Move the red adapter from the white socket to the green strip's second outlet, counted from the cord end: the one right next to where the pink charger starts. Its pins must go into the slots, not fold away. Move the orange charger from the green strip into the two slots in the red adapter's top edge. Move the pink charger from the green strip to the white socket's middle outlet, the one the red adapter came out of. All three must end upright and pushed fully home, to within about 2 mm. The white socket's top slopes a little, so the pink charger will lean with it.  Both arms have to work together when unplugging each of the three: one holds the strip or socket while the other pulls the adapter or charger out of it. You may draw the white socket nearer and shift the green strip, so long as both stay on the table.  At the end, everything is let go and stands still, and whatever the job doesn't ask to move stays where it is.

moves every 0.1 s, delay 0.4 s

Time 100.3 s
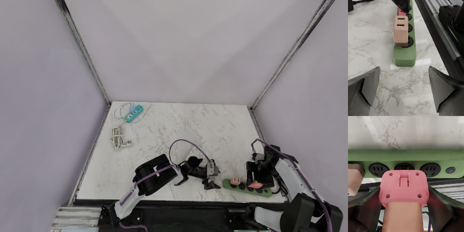C551 R612702296498600500598502479065 L570704304597513481481499402077

R497515492495500501490
R499509496497500501490
R500504500500500500490
hold
hold
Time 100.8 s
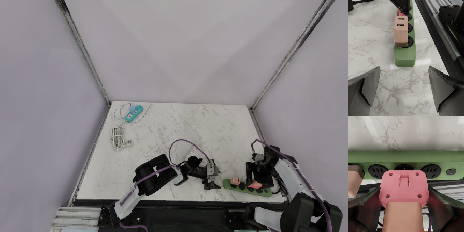C551 R612703296498600500598502479065 L570704304597513481481499402077

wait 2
R500500500500500499521
R500500500500500499521
R500500500500500500520
hold
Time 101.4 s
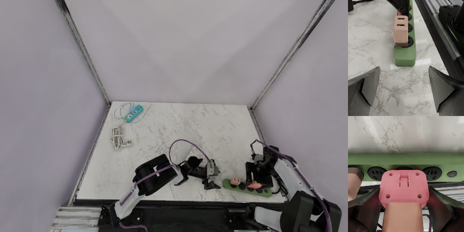C551 R612704296498600500598502479065 L570704304597513481481499402077

hold
hold
hold
R500490500
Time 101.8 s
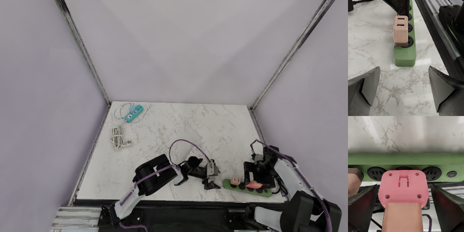C551 R612704296498600500598502479084 L570704304597513481481499402077

R500479500
R500459500
R501441502
R501434501
R499437495
R486457492497500501475
R476473492496500501475
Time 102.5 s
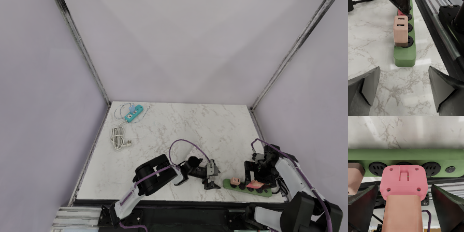C551 R612699297498600500598502479084 L570704304597513481481499402077

R456488497497500500482
R442493504
R443498508501504498500
R450503508501508498500
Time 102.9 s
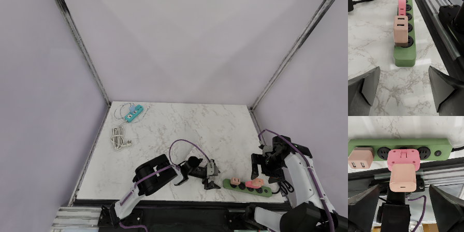C551 R612684299499600502598501480069 L570704304597513481481499402077

R471518507501510498500
R486532506501510499500
R496536504501508499500
R499530506502506499500
